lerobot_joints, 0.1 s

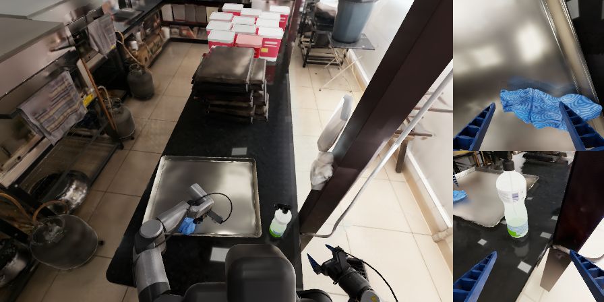R joints 30 -21 -49 -123 85 -68 32, 272 -391 192, 82 33 -47, 37 -93 0, 101. L joints -76 40 -69 -68 -108 -72 -16, 507 146 92, 19 -2 -98, -84 51 -17, 85. Camera -61 57 1240, 67 -3 -74, -3 -100 2
{"right_j1.pos": 29.6, "right_j2.pos": -20.9, "right_j3.pos": -49.0, "right_j4.pos": -122.6, "right_j5.pos": 85.4, "right_j6.pos": -68.2, "right_j7.pos": 31.8, "right_grip.pos": 100, "left_j1.pos": -76.0, "left_j2.pos": 39.6, "left_j3.pos": -68.7, "left_j4.pos": -68.3, "left_j5.pos": -107.9, "left_j6.pos": -71.5, "left_j7.pos": -16.2, "left_grip.pos": 84}

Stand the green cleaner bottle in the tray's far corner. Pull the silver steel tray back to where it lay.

{"right_j1.pos": 25.9, "right_j2.pos": -16.3, "right_j3.pos": -42.8, "right_j4.pos": -119.8, "right_j5.pos": 85.3, "right_j6.pos": -63.5, "right_j7.pos": 25.3, "right_grip.pos": 100, "left_j1.pos": -74.9, "left_j2.pos": 45.7, "left_j3.pos": -65.7, "left_j4.pos": -79.2, "left_j5.pos": -105.7, "left_j6.pos": -71.5, "left_j7.pos": -23.1, "left_grip.pos": 71}
